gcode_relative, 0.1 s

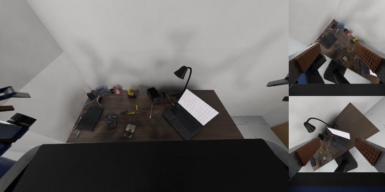R 253 -513 564, 54 12 -83, -54 -71 -45, 75. L 249 527 564, 58 0 -82, 48 -81 34, 75. Base. Camera 21 2 861, 62 2 -78, -2 -100 -4

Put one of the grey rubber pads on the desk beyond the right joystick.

M100 (base) 3.9 -3.2 0.0
